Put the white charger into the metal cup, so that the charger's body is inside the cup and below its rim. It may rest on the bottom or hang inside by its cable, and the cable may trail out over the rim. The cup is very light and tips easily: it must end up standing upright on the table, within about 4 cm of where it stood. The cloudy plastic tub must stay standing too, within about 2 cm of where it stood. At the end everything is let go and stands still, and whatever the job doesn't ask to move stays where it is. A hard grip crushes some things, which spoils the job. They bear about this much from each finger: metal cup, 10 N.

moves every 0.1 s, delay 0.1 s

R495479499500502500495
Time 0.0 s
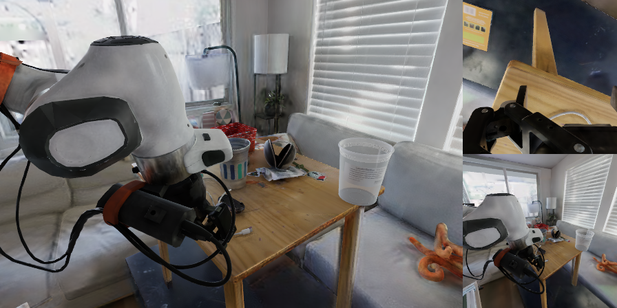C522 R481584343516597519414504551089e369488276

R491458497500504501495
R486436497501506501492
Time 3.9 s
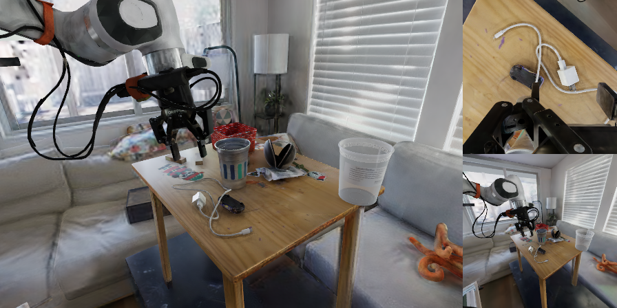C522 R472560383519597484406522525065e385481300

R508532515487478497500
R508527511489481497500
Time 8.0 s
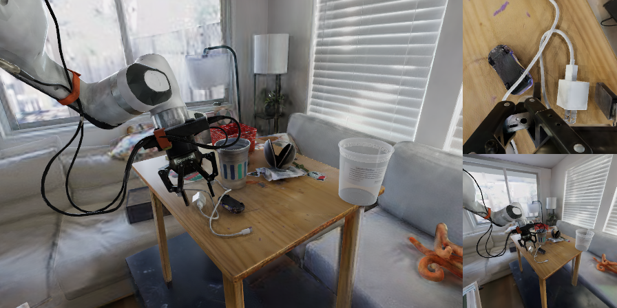C522 R475588385531590470405527483057e394481312

R506504501500503499460
R505504501500503500460
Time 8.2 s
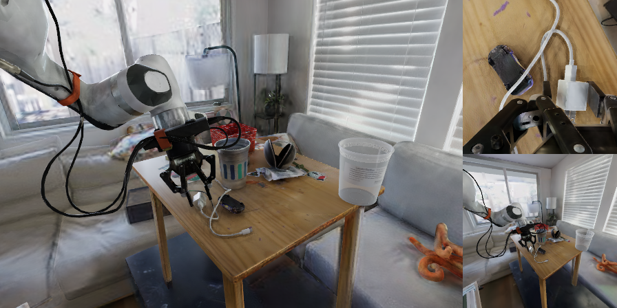C522 R476588385531590471405527483039e394481312

R505504501500503500466
R504504502500502500470
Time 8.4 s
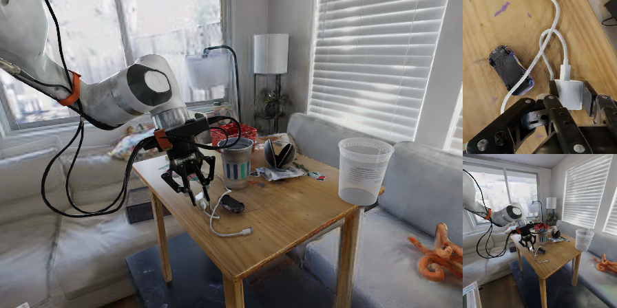C522 R476588385531590470405527484030e394481312

R504505502500502500471
R503505502500501500471
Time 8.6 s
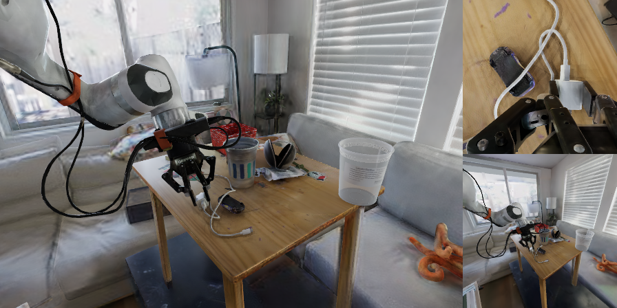C522 R476588385531590470405528485030e395481312

R503504502
R502504502
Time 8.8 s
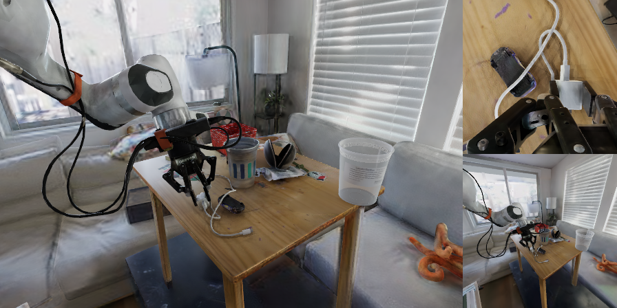C522 R477588385531590470405528485030e395481312

R501504501
R500504501
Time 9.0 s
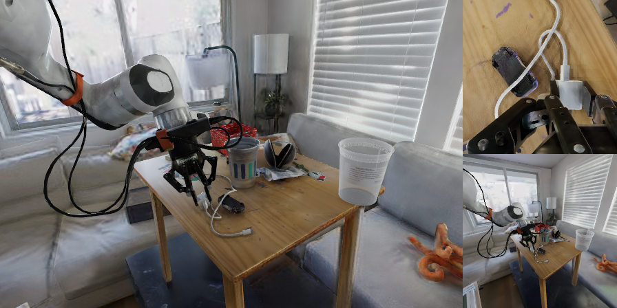C522 R477588385531590470405528486029e395481313

R499504501
R499504501
R499504501
R499504501
R499503501
R499503500
R498503500
R498503500
R498503500
R498503500
R498503500
R498503500
R498503500
R485487488501499502490
R472471475503499503490
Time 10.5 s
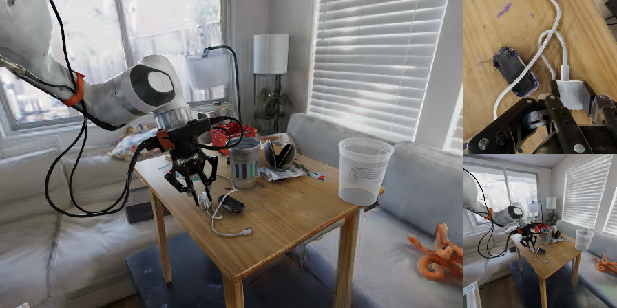C522 R477588385531590470405528486028e395481313

R462454464507498506490
R455438455511496508490
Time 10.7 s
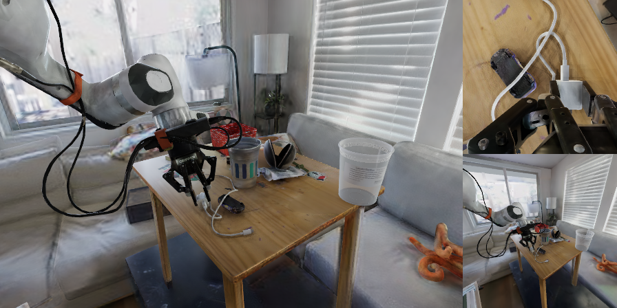C522 R476587384530591471405527486028e393481310

R463445461510496506490
R466445463513498507490
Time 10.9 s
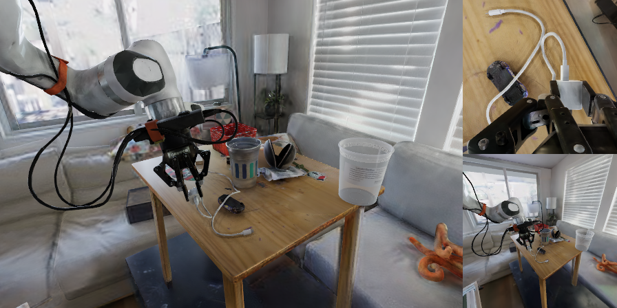C522 R472579379527593475404524488028e388480303

R467448465515500509490
R473452471516506510490
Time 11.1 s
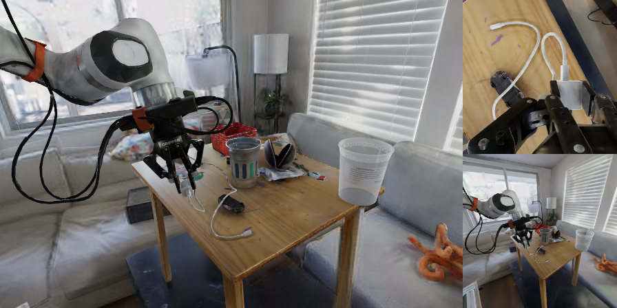C522 R469572374525595480403523490028e381481295

R479455475517511509490
R485461481516515508490
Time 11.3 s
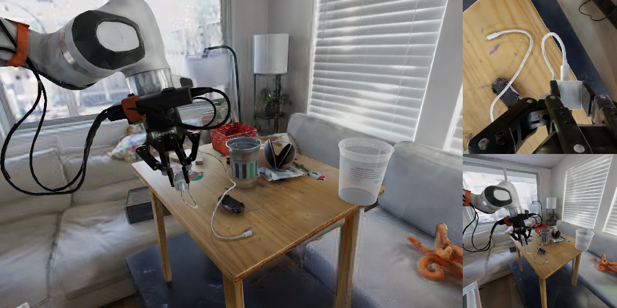C522 R468565370520597486402520496028e377483289

R491464486515518508490
R497466490515520507490
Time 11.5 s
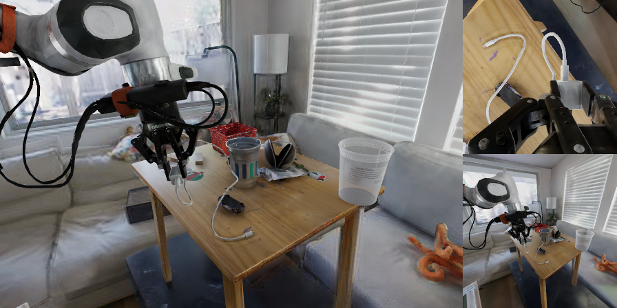C522 R467561368516598492402517506028e375484285

R503467492515521506490
R507468494515522505490
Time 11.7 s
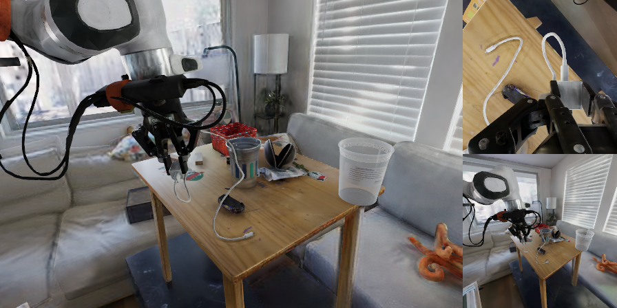C522 R469557367513599498403513518028e374484284

R510469495515522504490
R514470497515523502490
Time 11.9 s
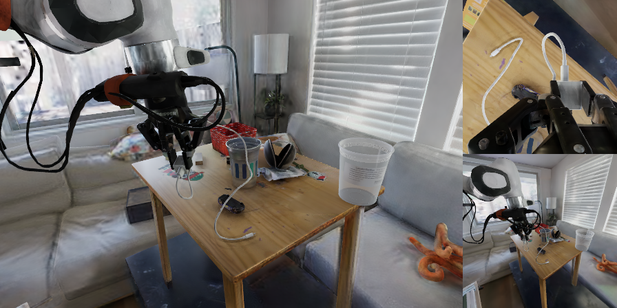C522 R471554366512599503405510531028e373485284

R517471500515523501490
R521473503515523500490
